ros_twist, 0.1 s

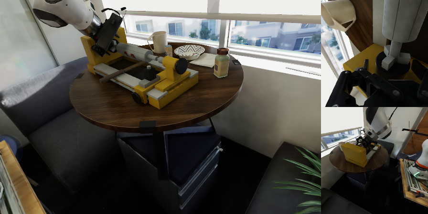R 665 166 113, 62 34 -71, -76 4 -65, 89. Camera 218 -588 370, 54 59 -60, 67 -73 -11

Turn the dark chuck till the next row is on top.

twist: {linear: {x: 0.000, y: 0.000, z: 0.000}, angular: {x: 0.00, y: 0.00, z: 0.00}}
gripper: {position: 0.089}
